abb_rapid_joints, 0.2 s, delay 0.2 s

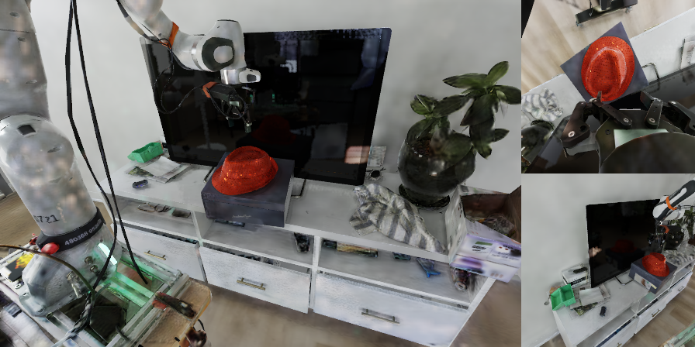R joints -11 10 0 -122 1 134 3, 554 -104 314, 0 0 -100, 23 97 0, 87. Camera -167 -636 695, 71 45 -54, 50 -86 -6
MoveAbsJ [-11.1,9.8,0.4,-122.3,1.2,133.9,2.7], vmax, fine, tool0;
g_MoveTo 86.6;

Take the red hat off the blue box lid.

MoveAbsJ [-10.7,12.2,0.5,-123.5,0.8,137.4,4.7], vmax, fine, tool0;
g_MoveTo 43.1;
